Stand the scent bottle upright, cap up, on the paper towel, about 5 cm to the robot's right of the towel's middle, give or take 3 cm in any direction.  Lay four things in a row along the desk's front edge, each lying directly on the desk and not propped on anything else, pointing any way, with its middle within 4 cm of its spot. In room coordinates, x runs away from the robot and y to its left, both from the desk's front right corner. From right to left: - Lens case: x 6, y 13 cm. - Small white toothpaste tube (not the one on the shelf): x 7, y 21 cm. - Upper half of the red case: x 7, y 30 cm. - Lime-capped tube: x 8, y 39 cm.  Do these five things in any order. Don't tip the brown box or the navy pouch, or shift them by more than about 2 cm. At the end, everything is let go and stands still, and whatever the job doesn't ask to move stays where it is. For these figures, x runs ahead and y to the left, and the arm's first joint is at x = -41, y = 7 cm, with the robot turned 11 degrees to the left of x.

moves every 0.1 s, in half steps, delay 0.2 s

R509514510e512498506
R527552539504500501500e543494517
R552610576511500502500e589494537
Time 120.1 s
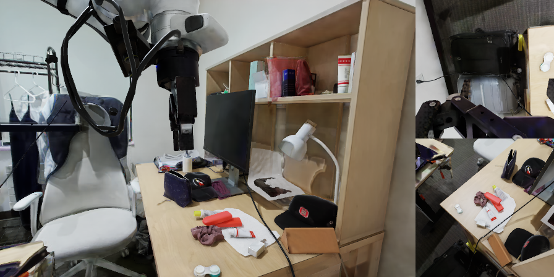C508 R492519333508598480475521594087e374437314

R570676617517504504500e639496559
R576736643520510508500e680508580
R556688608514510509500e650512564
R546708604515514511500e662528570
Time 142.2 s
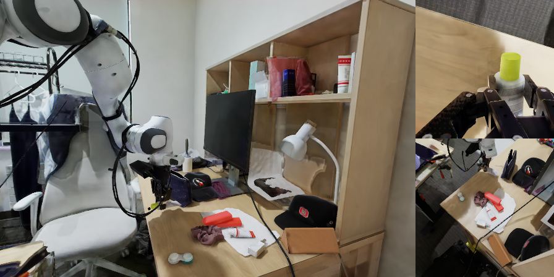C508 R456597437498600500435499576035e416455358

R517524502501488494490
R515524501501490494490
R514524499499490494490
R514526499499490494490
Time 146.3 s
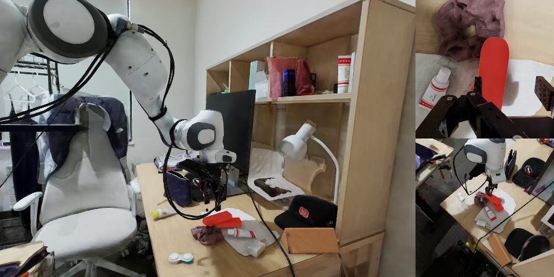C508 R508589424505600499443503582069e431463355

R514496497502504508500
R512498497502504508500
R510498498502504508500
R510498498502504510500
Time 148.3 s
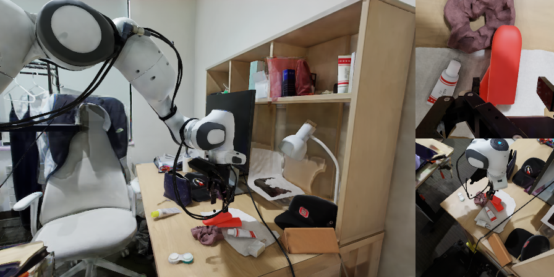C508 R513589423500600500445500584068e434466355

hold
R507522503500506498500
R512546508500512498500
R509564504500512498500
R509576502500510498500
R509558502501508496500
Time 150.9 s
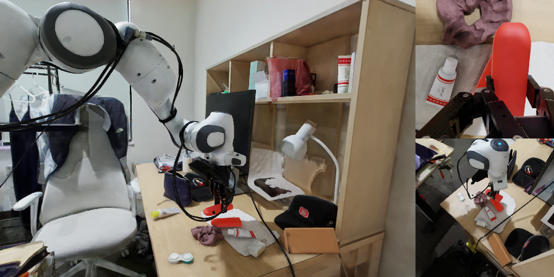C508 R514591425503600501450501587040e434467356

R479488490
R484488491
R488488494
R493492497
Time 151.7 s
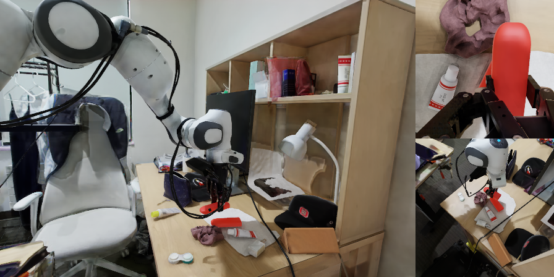C508 R511589423501600499450501586040e433465355

R504502501
R505502503
R503502503
R503502503
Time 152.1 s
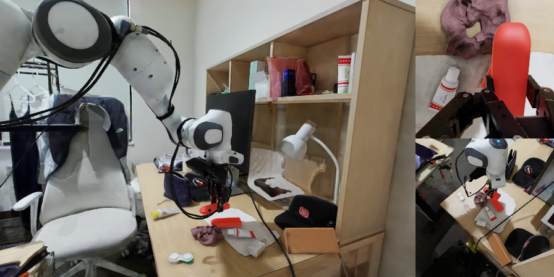C508 R511589423501600499450501587040e433465355

R503502503
R503502503
R503502503
R482506500500508500490
R458508497500518500490
R435510494500528500490
R416506492502534498490
R407500488502536498490
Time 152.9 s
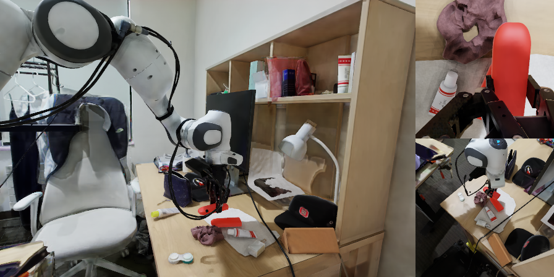C508 R508591423499600499456501590040e432464355

R404494483502538498490
R404494477499540496490
R406494474499540496490
R408498474499540496490
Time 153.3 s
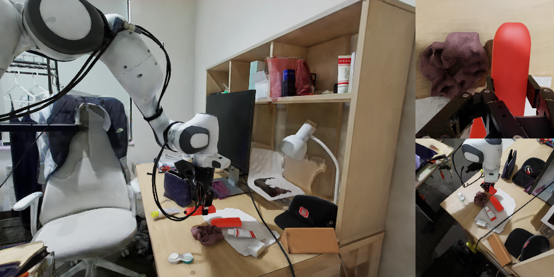C508 R495593424499600500472500596040e427460355

R408500474499540496490
R415508476501540496490
R424516481501538496490
R447512483501528496490
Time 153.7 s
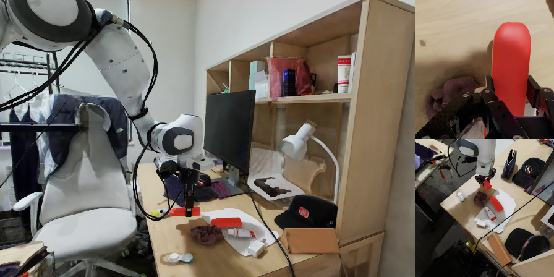C508 R482594422499600499491501600040e421456354

R463518484499524496490
R476522485501520496490
R481524488501520496490
R483526489501516496490
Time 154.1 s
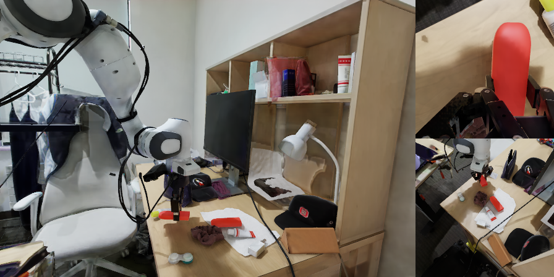C508 R475598421499600499504501600040e418454355

R488524492502512498490
R495524495502508498490
R499524494
R501524494
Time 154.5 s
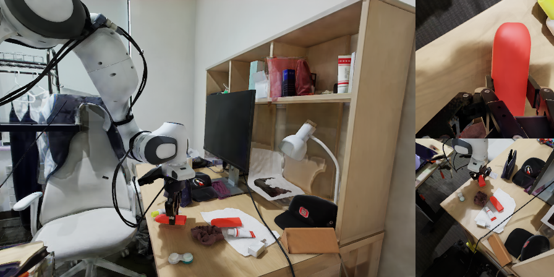C508 R472601420499600499510501599040e418455356

R501524494
R501522496
R502516498
R504510499
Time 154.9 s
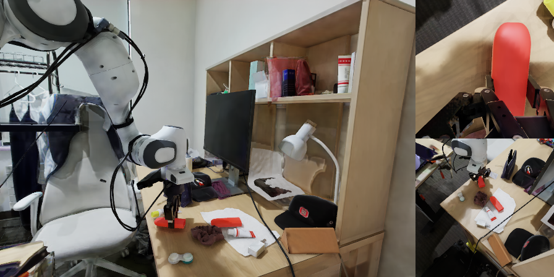C508 R472604419499600500511501599040e419455356

R504506499
R504504499
R504504499499502496517
R504504499499502496517
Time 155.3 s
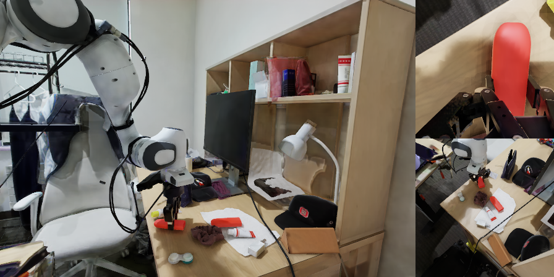C508 R471604419499600500511501599040e419456357

R502504500500500498517
R500502500500500498511
hold
hold
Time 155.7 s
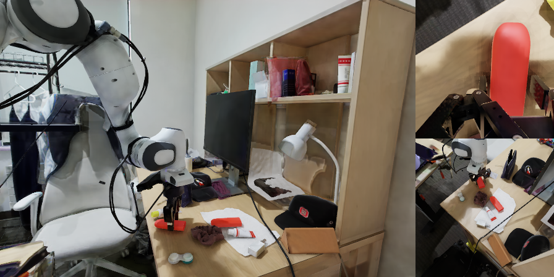C508 R472605419500600499511501599057e419456358

hold
hold
R502474500
R504450499
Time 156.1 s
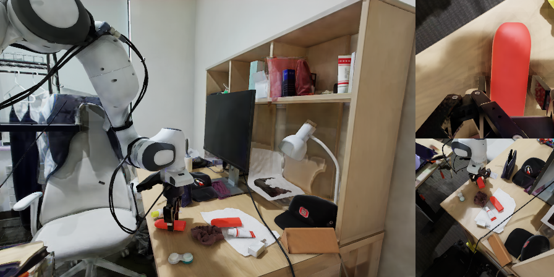C508 R472605419501600499512501599057e418456357

R523430495500496500500
R542418488498494502500
R563428479498490502500
R579442478499486504500
R587464476499484504500
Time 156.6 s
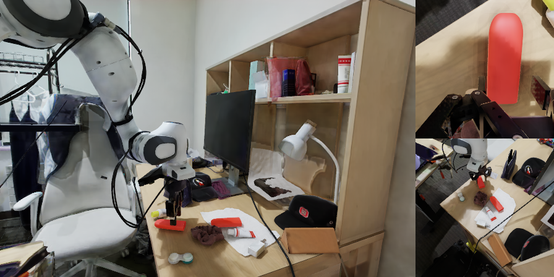C508 R476597419502600500511500599057e417454355

R590480479497484505500
R591490483497482505500
R591498487497482505500
R594504489497482505500
